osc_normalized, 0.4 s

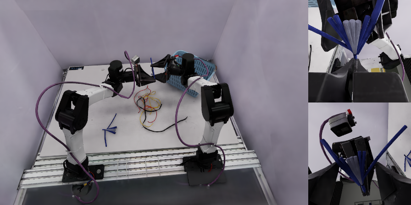R 433 -86 263, 38 92 -7, -15 -2 -99, 67. L 376 -80 257, 9 -100 -1, -17 -3 98, 3. Camera -186 -46 864, 57 -4 -82, -8 -100 -1

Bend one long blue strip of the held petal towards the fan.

[0.057, 0.009, 0.021, 0.025, -0.193, 0.009, -0.35, 0.005, -0.001, 0.009, -0.005, -0.001, 0.009, 1.00]
